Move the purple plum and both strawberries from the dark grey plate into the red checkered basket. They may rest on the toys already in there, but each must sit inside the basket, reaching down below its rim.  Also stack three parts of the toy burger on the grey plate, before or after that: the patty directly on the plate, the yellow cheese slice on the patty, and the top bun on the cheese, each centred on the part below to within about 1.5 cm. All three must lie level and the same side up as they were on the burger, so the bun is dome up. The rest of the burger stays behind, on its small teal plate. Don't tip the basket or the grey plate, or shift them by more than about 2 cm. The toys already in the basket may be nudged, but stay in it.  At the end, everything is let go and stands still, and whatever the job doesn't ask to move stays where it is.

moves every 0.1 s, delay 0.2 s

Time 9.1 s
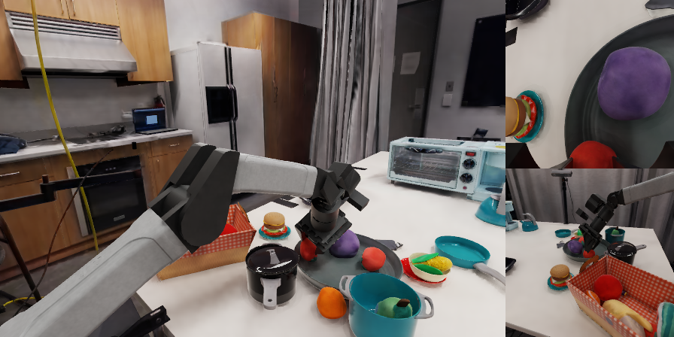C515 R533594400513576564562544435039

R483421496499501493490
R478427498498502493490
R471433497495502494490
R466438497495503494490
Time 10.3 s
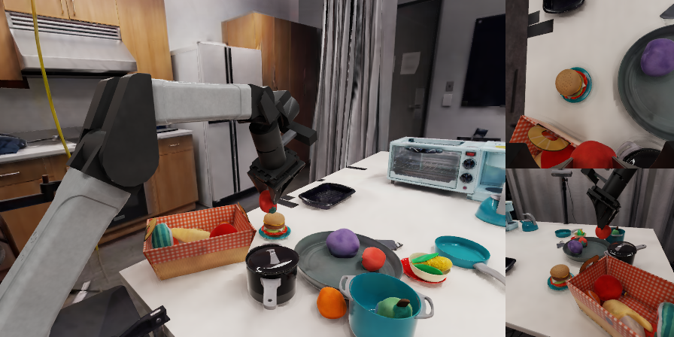C515 R506560400522583552565528429039

R465483494495507493490
R461483499496506492490
R460484502497506491490
R463487503498507491490
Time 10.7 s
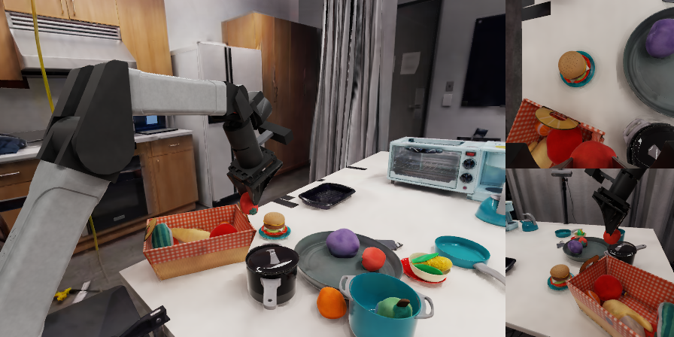C515 R492562399526587543564518426039

R466491503499507491490
R468494504499508491490
R470495505500508491490
R471497507501507491490
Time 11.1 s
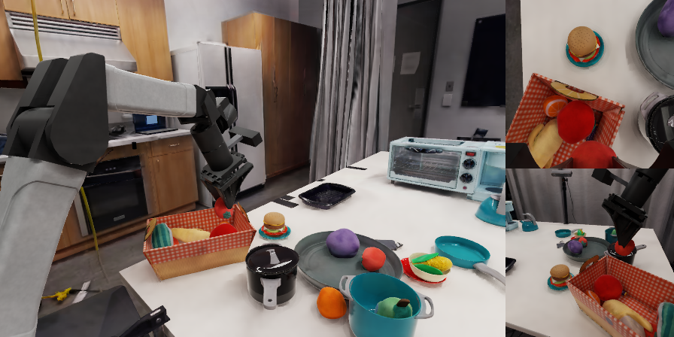C515 R478565400530589535564508424039

R471500508502507492490
R473501508503507492490
R476505510504506493490
R478510511505506494490
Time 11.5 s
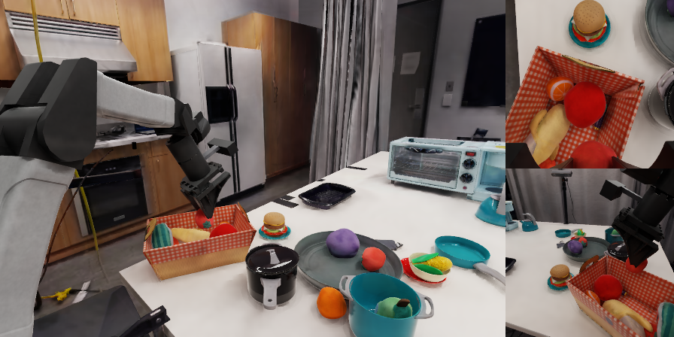C515 R467571401535589529563500422039

R480512512505505495490
R489505511506505496490
R494507512506504496490
R498511512505504497490
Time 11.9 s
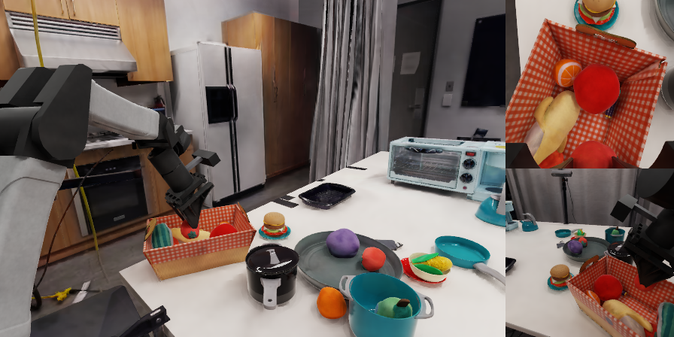C515 R457579402539588527561497421039

R498515510504503497490
R496515510504502498490
R496512509503501498490
R498509509503501499490
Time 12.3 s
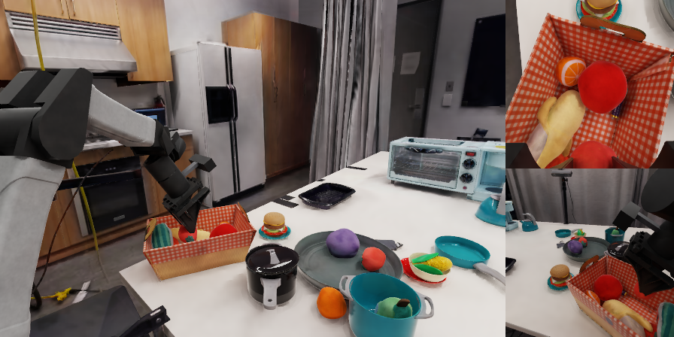C515 R456583403541587528560497420039

R500507509503502498490
R501508508503502498490
R500509506502501499490
R500509506
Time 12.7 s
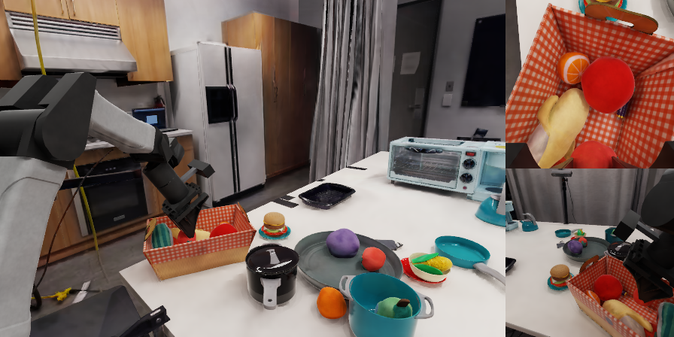C515 R455586404541587528559498420038

R500508506
R500505506
R500503505
R500501505
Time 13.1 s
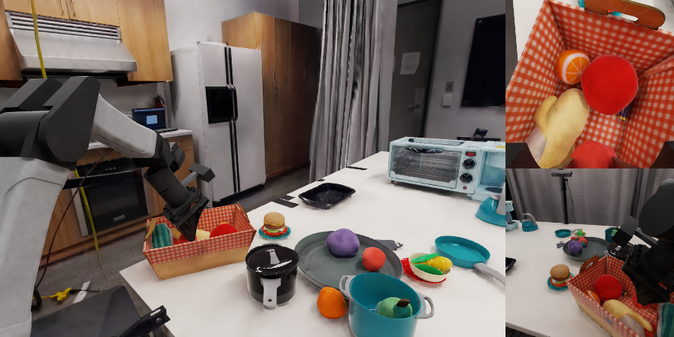C515 R456589404541587528559498420038

R500501505
R499500504
R499500504
R499500503
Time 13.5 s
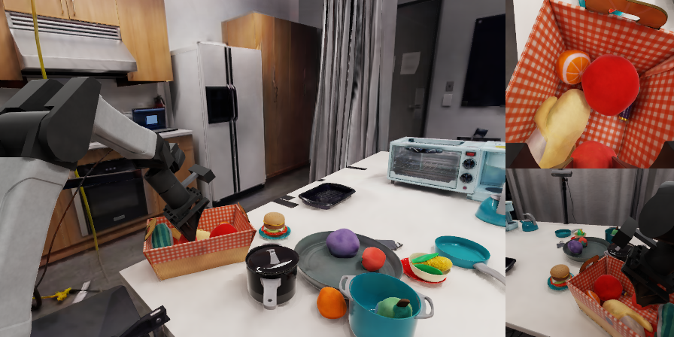C515 R456589405541586529559498420038

R500500503
hold
hold
hold
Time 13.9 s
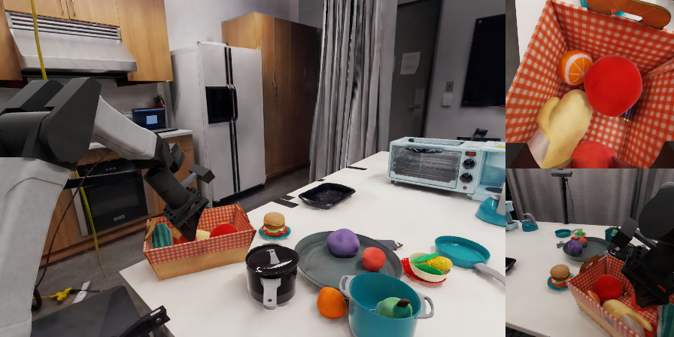C515 R455589405541586529559499420038

hold
hold
R500499501501500499530
R500499501501500500530
R500499500500500500529
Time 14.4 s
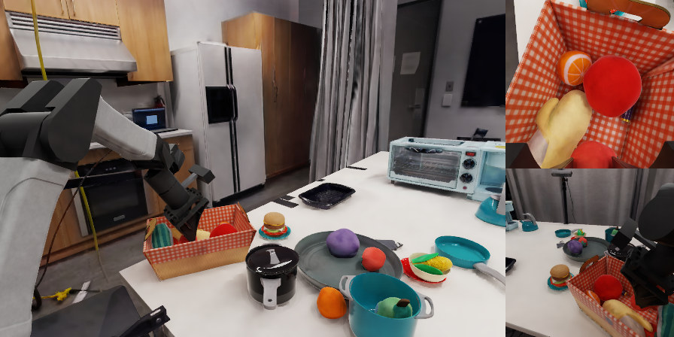C515 R456589405542586529559498419038

R499499499500500500509
hold
hold
hold
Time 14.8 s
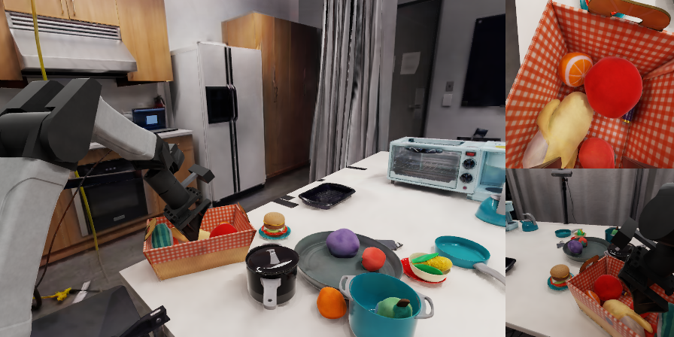C515 R456589406542586530559499419068

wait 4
R496478495
R491457492
R500438486
R511420485
R527427484505500498500
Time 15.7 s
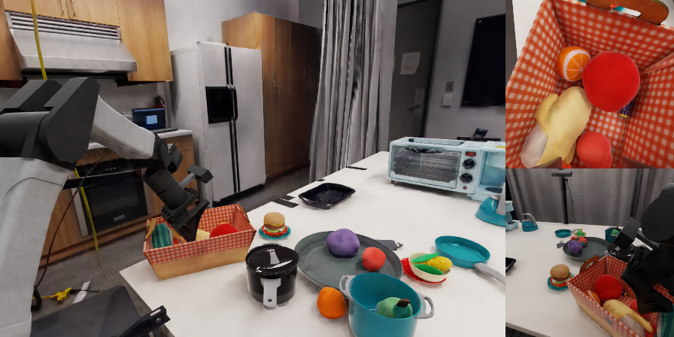C515 R453586403542587527559496420067

R537444480503500498500
R543465475500499498500
R544478477499497498500
R542481482500494498500
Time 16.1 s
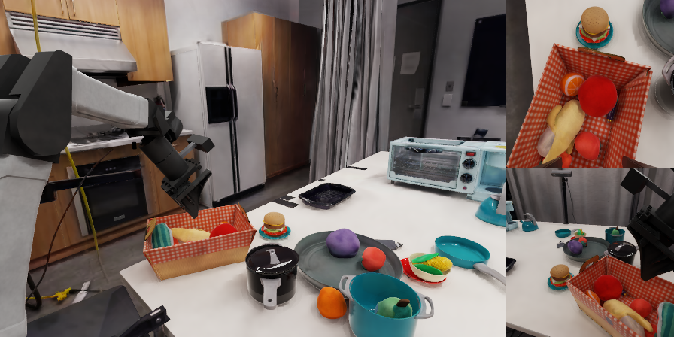C515 R463568400545584531556500417067

R541480484502493497500
R542483487505493496500
R544486490506493496500
R544487493507492495500
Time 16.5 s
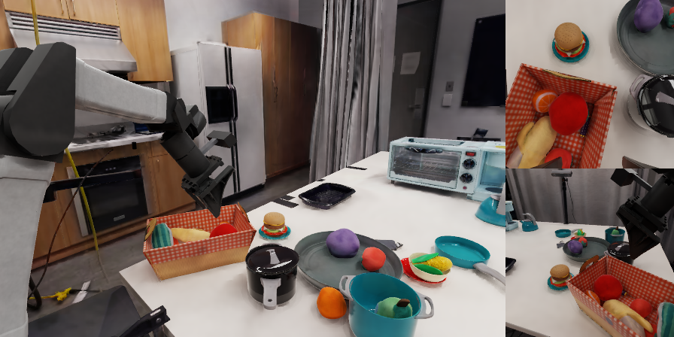C515 R476566394547583530557497418067

R546487496508492494500
R546487496508492493500
R546487497509492493500
R547487497509492493500
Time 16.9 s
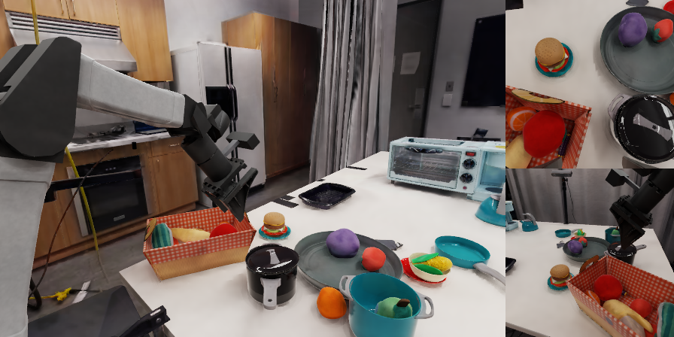C515 R490567390549581532558498419067

R547488497509492492500
R547490498509492492500
R547494498508491492500
R548497499507491492500
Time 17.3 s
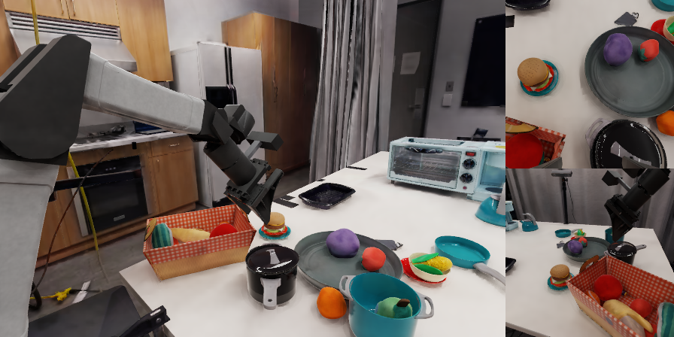C515 R504567387553576538559499419067

R548502499506492493500
R548509499505492494500
R548512499504492494500
R549508499505492493500
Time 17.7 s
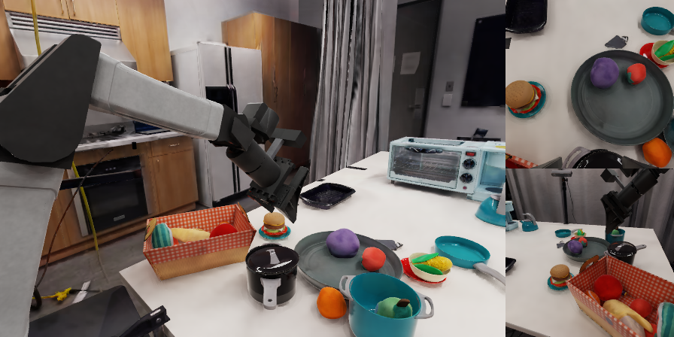C515 R517566385556570544561501421067

R550504500506492492500
R553499502507492491500
R554497504507493491500
R554498504507493491500
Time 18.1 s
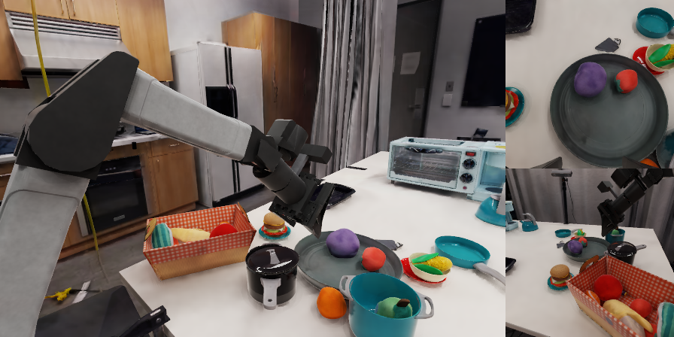C515 R531574382556568547563501423067

R552500503506493492500
R549502501505493493500
R537500502504494494500
R532500502503494494500
